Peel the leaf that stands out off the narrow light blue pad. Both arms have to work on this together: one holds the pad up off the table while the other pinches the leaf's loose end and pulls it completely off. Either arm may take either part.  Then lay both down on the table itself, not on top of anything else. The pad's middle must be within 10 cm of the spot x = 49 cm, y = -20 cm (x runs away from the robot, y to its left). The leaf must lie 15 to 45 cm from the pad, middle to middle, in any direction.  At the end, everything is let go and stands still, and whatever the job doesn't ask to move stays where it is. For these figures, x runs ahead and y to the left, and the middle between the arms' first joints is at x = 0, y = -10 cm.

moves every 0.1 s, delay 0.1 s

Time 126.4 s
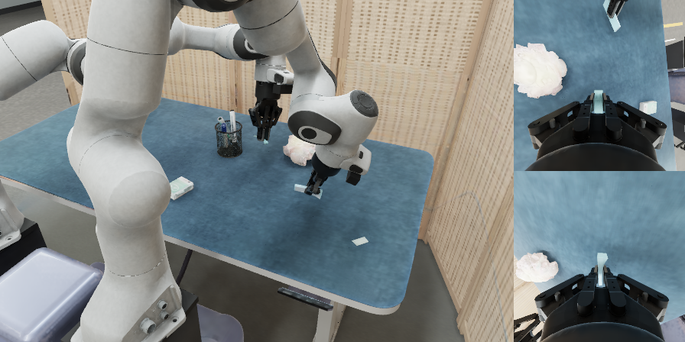C533 R532659470477589538471531410010e476517410 L503646516490595470437470428016e402577483

R475501508515488498490 L499495462485479505490
R475501509514488498490 L497496461485479506490
R474501509515488498490 L496496461485479506490
R474501511515488499490 L496497461485478506490
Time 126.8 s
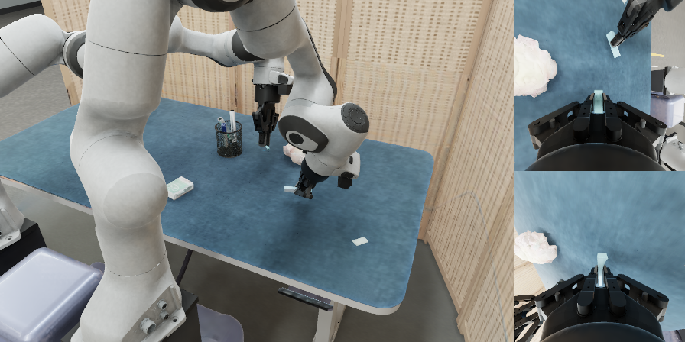C533 R525661471475585547485544412010e476517409 L503647507493590456457457420016e401572484

R474502511516488499490 L496500462485478506490
R478502511516488499490 L496503463486478506490
R482502510515488499490 L496505464486478506490
R489502509511492501490 L497503474489484504490
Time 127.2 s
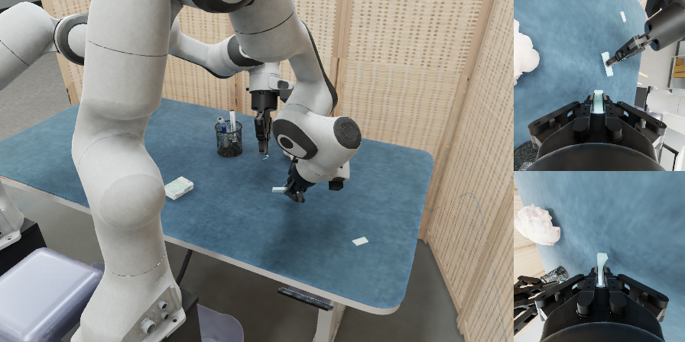C533 R518661473470579554499556417010e477517408 L502648496498583444479445419016e398564485

R493502509511493501490 L499503477490486504490
R495503510511494501490 L501502480491486503490
R496504510511494501490 L504502481491486502490
R498504509509496502490 L504501485493489501490
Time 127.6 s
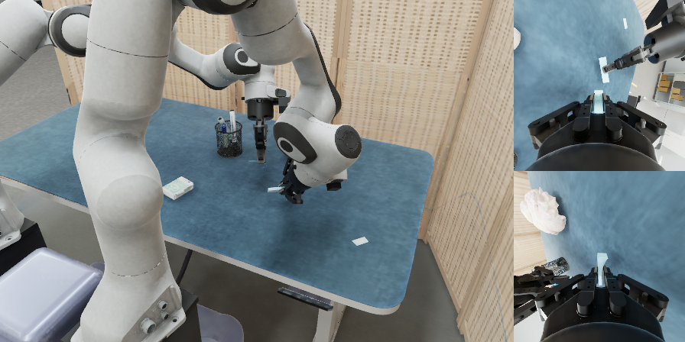C533 R515661473467575558508563423010e478517407 L501651490502578438495438422016e396559485

R500504510506498502490 L503500488492489501490
R501503511505500502490 L504499490492489501490
R502502512504500502490 L505499491492488501490
R502502512504501503490 L506499492492488501490
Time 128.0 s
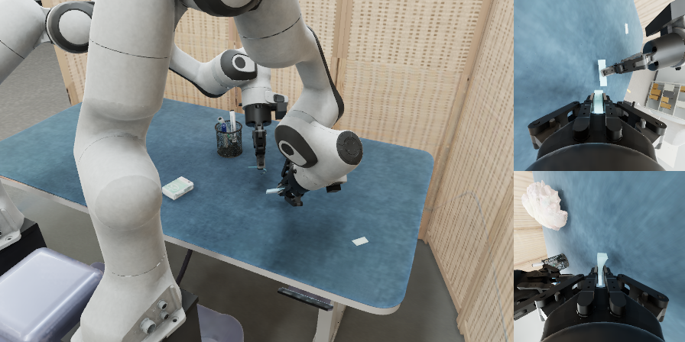C533 R514662472465573559512566426010e479518407 L501653486506575434505434425016e395558486

R502502511503501503490 L506500492494491500490
R503503509503501502490 L506500493496494499490
R503503506 L506498495497496498490
R502503503 L507496496497497498490
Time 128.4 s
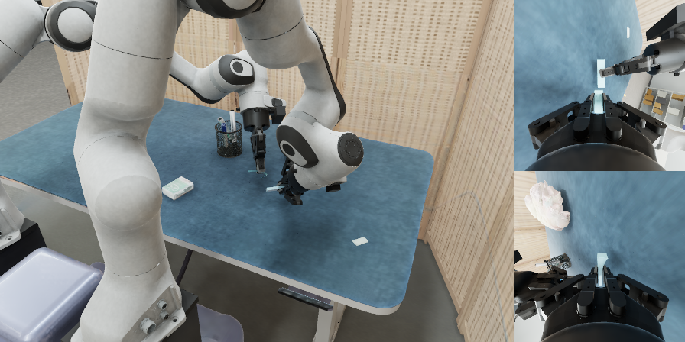C533 R515662475464571561510568427010e480519408 L500654484509573432512431428016e395557486

R501501501 L507494498497498498490
L507494499497498498490
R500498500 L507494500497498497490
R499498500 L507494500497498497490
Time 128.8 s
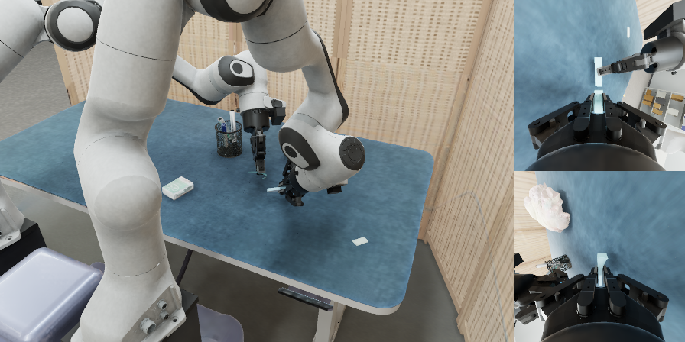C533 R515663475464570562510569428010e481520408 L501655483509572432512431429016e395557486

R499498500 L506495501498498498490
R499498499 L504497501
R499498499 L503499501
R499498499 L502500501
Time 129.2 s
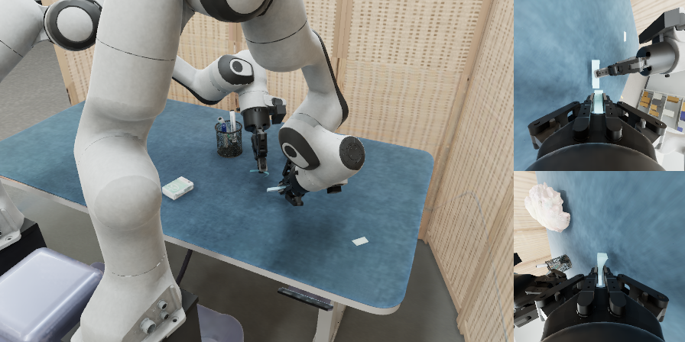C533 R515663476464570562510569428010e481520408 L502653483511571430513429431016e394557486

R499498499 L501501501
R499498499 L501501501
R499498499
R499498499
R499498499
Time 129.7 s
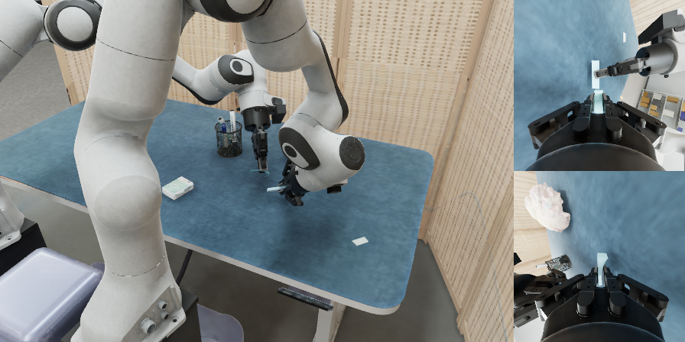C533 R515663476464570562510569428010e481520408 L502653483512571430513429431016e394557486

R499498499
R499499499
R498500498
R498500498
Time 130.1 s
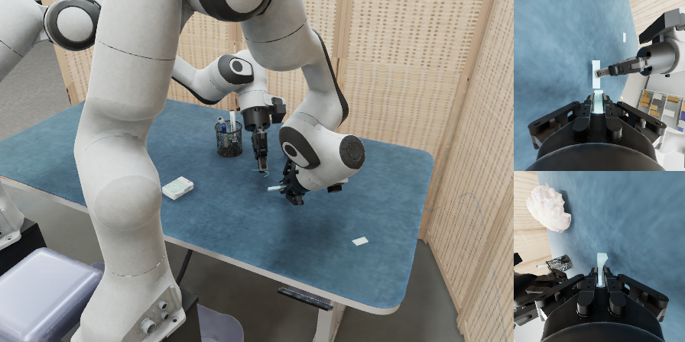C533 R515662476464570562510569428010e481519408 L502653483512571430513429431016e394557486

R498500498
hold
hold
hold
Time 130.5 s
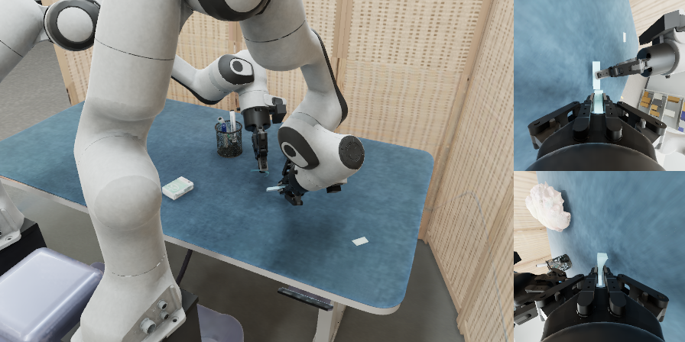C533 R515662475464570562510569428010e481519408 L502653483512571430513429430016e395557486

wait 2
L502505498
L504509496
L506514493
L508517492
L509516493
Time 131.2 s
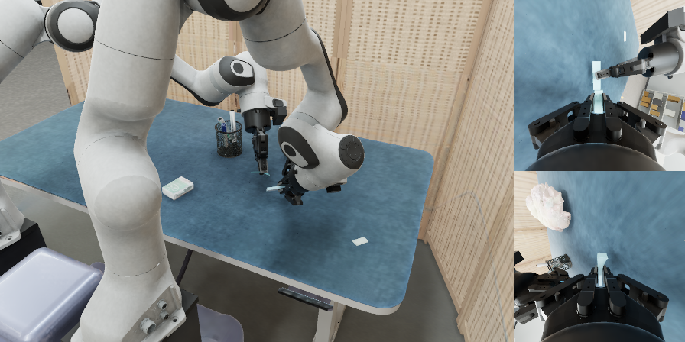C533 R515662475464570562510569428010e481519408 L502654482511571430513429430016e395557486

L508514495500499499490
L508512497
L506508499
L505505500
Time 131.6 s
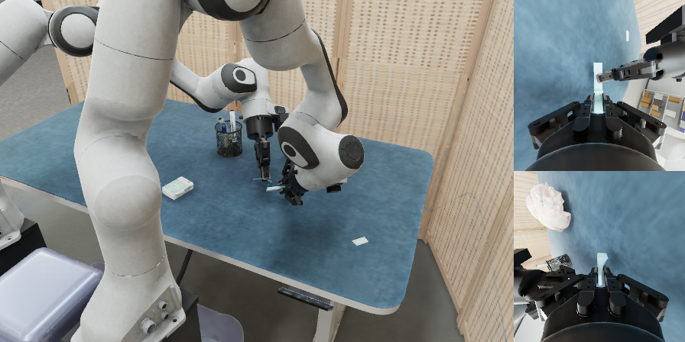C533 R515662475464570562510569428010e481519408 L504658480511571430513429430016e396560485

L504503500
L503502501
L503504499
L503505498
L504507496
